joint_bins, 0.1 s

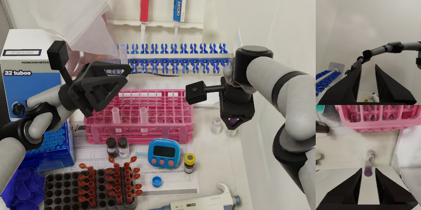R joints -79 9 -108 -31 40 11 -59, 557 -207 52, 0 0 -100, 99 -11 0, 34. L joints -32 24 -32 -67 75 -3 -88, 529 29 244, -8 -85 52, -95 23 22, 35. Camera 13 -6 786, 63 -4 -78, -6 -100 0

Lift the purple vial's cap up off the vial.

128 129 128 128 128 127 128 93 128 128 128 128 128 128 128 102
